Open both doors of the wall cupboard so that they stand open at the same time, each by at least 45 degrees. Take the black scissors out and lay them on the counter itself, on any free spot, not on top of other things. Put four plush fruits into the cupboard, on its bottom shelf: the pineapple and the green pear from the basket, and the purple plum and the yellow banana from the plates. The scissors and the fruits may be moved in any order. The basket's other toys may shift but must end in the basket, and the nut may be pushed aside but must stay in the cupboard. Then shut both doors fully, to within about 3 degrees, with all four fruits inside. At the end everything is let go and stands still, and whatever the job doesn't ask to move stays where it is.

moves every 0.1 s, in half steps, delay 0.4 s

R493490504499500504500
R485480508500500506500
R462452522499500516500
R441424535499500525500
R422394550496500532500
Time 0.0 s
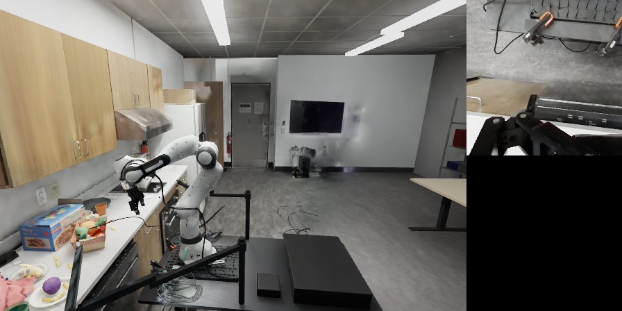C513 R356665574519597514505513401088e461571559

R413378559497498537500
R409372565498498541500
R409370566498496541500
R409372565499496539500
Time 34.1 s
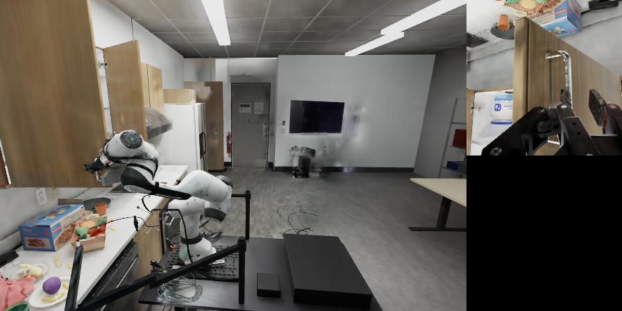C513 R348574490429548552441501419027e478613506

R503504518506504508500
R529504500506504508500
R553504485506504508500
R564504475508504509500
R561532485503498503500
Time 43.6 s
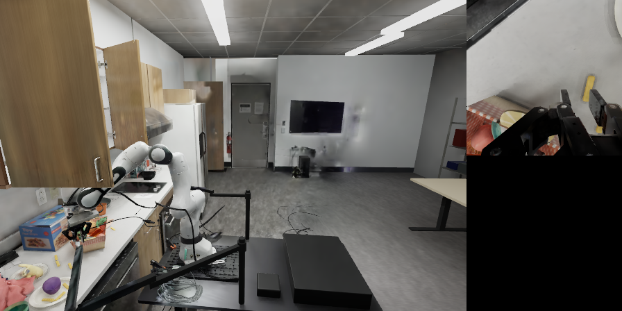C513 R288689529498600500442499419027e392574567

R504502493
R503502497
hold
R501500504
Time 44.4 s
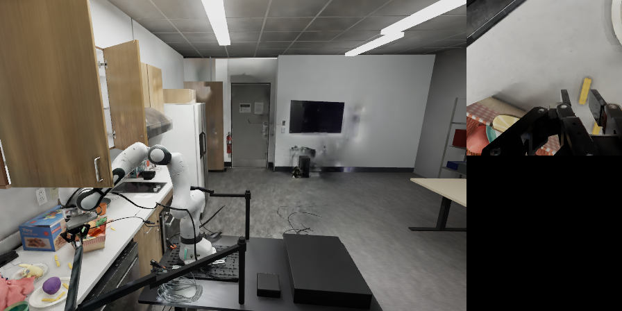C513 R288690527498600502443501418027e391575567

hold
Re494506527
Re486514554
Re478524581
R502504499e469534595
R499506498e464542600
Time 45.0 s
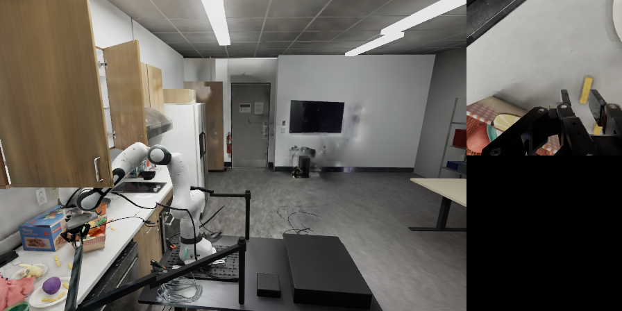C513 R287690528498600503443501418027e391575569

R496504493494500498500e462550599
R495498490e462556597
R493492489
R492490491
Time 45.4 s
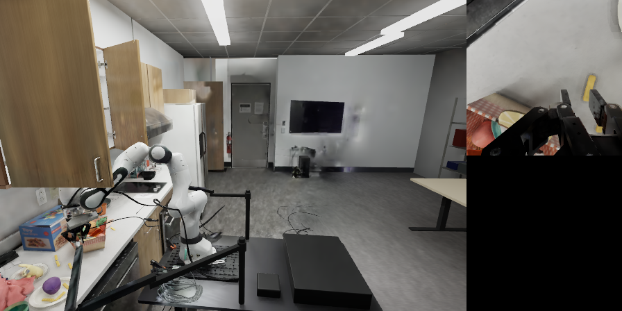C513 R288689529497600505443502418027e389577576

R497492497
R501494502
R505494506506500502500
R504496507506500502500
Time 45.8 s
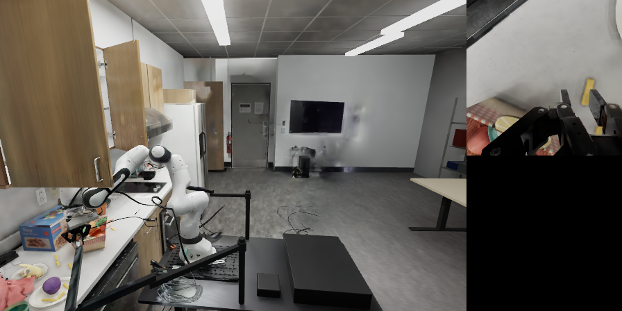C513 R288690527499600501443500418027e384584588

R503498509
R503498511
R502498509
R502498507
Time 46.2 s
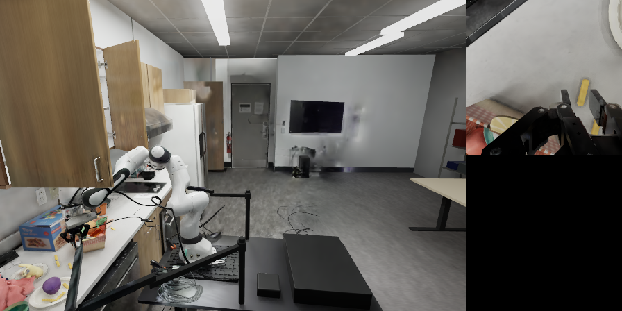C513 R288690526499600500443500418027e383586591

R503500505
R503502503
R506504502
R504504501
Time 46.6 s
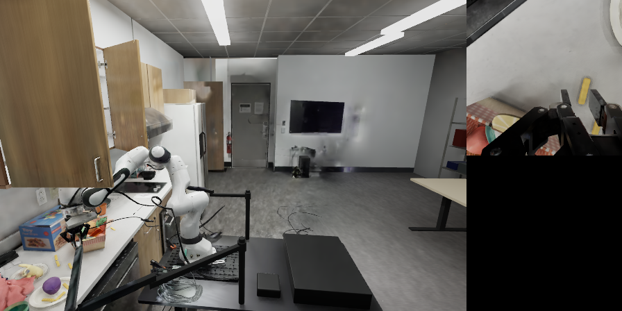C513 R287689527498600501442500418027e383586590

R502504501
hold
hold
hold
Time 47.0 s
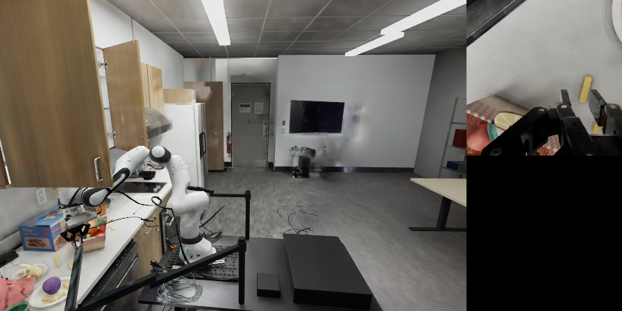C513 R288689528498600503443501418027e384585590

hold
R499500496
R499500496
R500510485498500501540
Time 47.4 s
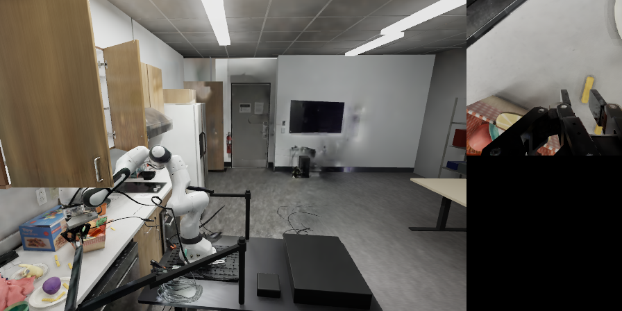C513 R288689528498600503443501418027e384585590

R501518475498498501540
R499534454499500502540
R496548432500500500540
R491550426500500500539
R486544414500500500530
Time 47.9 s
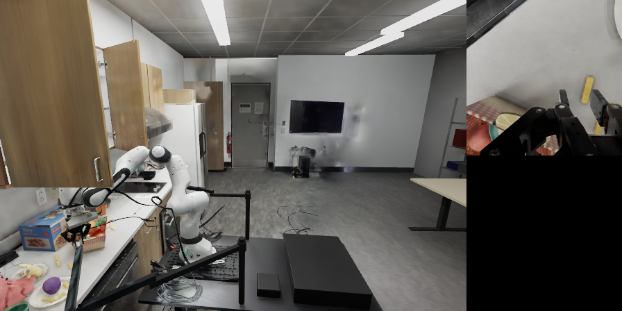C513 R288690528498600503443501418035e383585589

R478536406498500501521
R474532398498500501511
R476526422
R476522420
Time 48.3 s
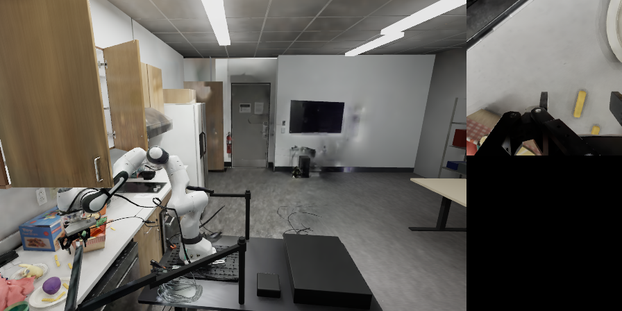C513 R290696519498600504443502418077e380586585

R477518418
R479516412
R483516424
R485518433
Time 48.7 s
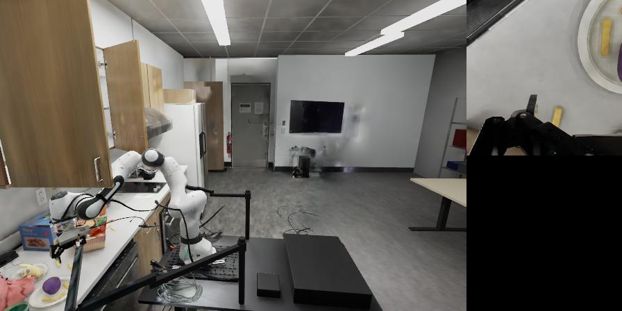C513 R289698506497600503443501418088e374590579

R484518443
R483518451
R486518456
R488518463
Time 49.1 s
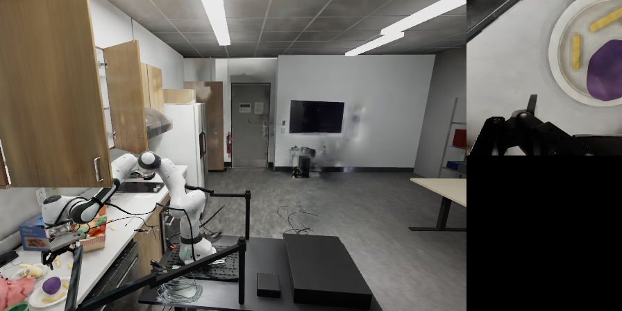C513 R288698495496600502443499418088e370592575

R488520469
R489520474
R490520476
R490520476
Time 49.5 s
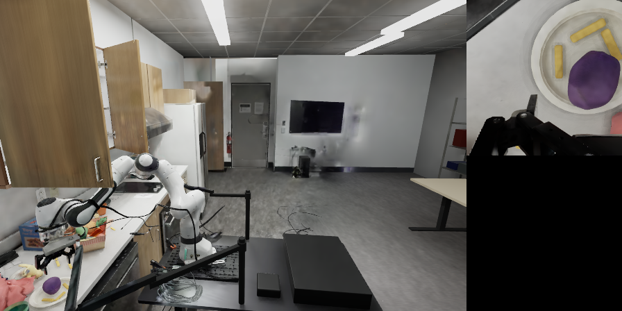C513 R287698488496600501443499418088e368595571

R490520476
R491520483
R491520489
R494520494
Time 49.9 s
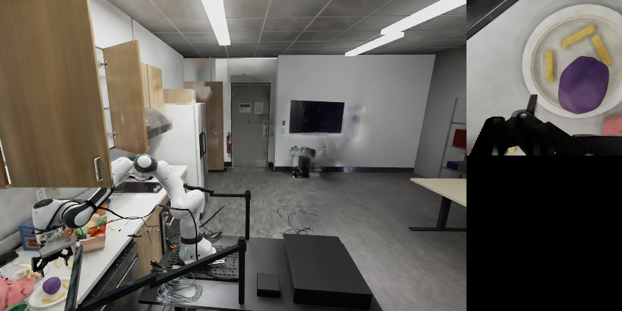C513 R286698485496600501443499418088e366596569

R493520496
R495520494
R497516495
R499508496
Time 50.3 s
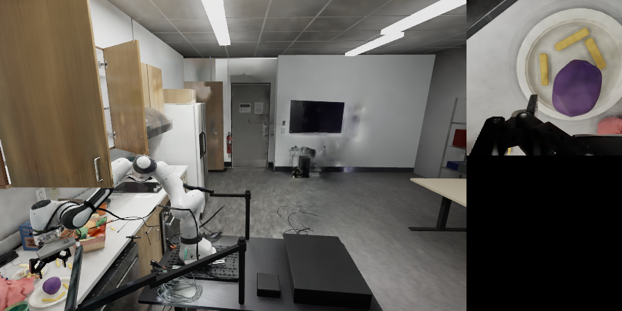C513 R286698483496600502443499418088e365597568

hold
R500494500
R501492502
R501494502
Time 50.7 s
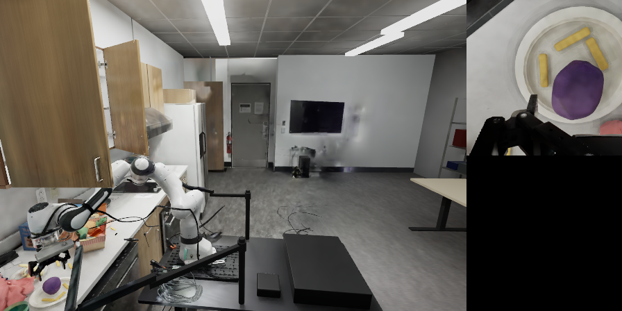C513 R285701483498600503443501418088e364600567

R503494503
R503494503
R503494503
R503494503
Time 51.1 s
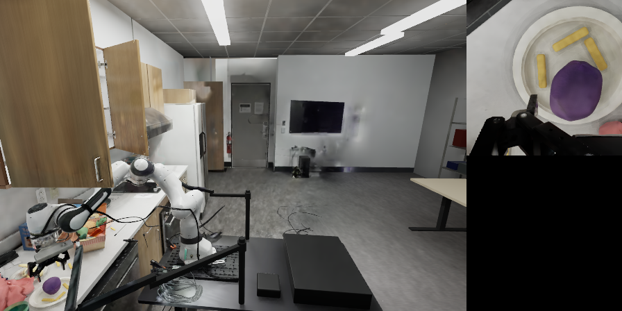C513 R285701482498600502443501418088e363601567

R503496503
R503498503
R505500504
R506500502
R506502502
R506502502
R504502501
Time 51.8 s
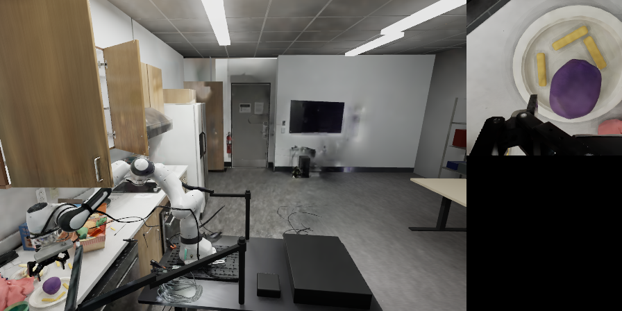C513 R284700483498600503443501418088e363600567

hold
hold
hold
hold
hold
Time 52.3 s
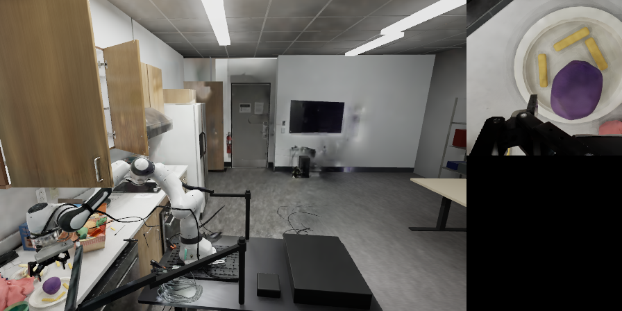C513 R285700483498600503443501418088e363600567

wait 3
R487512500498504499500
R476526503498506499500
R474542503498508499500
R473554498496506501500
R476558491496504501500
R477558485
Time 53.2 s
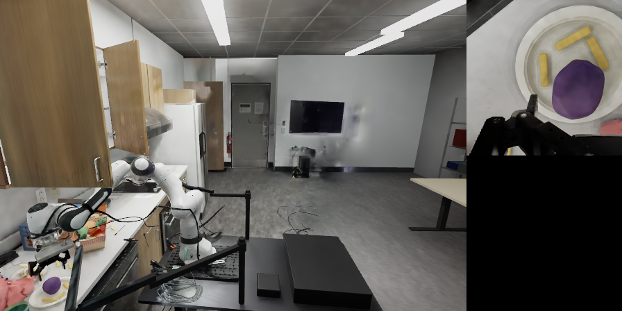C513 R285701484498600504442502418088e363600567

R480552483
R480544483
R478538483
R477536485
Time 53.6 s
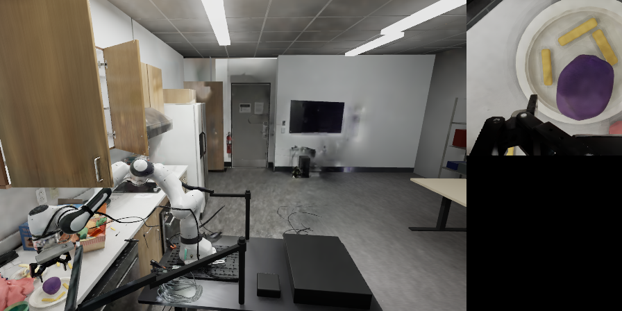C513 R284705486499600503441502419088e362602568

R476536484499504504500
R476536484
R477530485
R477526485
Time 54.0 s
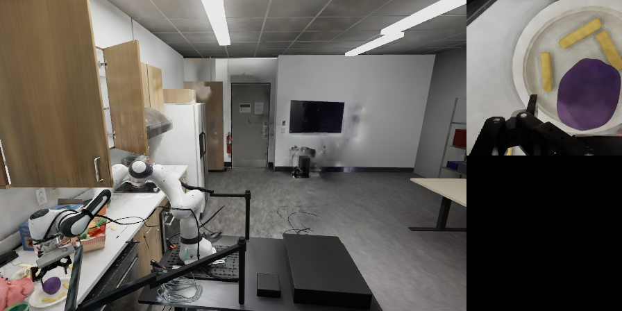C513 R284710486499600503441502419088e361604567

R477520485
R477518485
R477518485
R477518485
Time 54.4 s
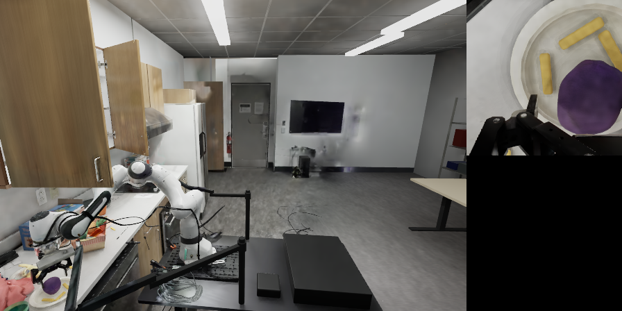C513 R284712486499600503440502420088e360605567

R481516486
R487514488
R492508493
R497502497
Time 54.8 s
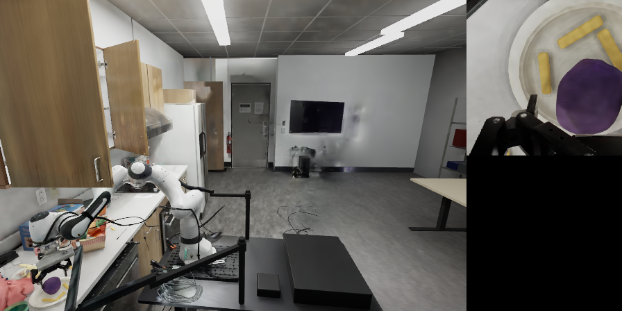C513 R282713485498600503440501420088e360606567

hold
R501494502
R503494503
R503494503
